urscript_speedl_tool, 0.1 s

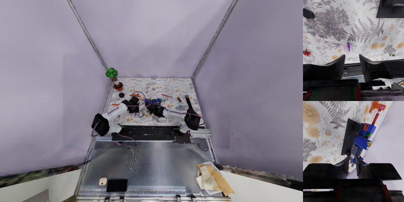R 26 860 433, -29 71 64, -28 -70 66, 24. L -172 893 378, 6 95 31, 100 -7 1, 49. Camera 972, 0 87 50, 100 0 0

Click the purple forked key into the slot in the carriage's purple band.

speedl(in_tool([0.000, 0.000, 0.000, 0.00, 0.00, 0.00]), a=5) # right
rq_move(188) # right
speedl(in_tool([-0.013, -0.006, 0.021, 0.03, -0.04, 0.00]), a=5) # left
rq_move(110) # left
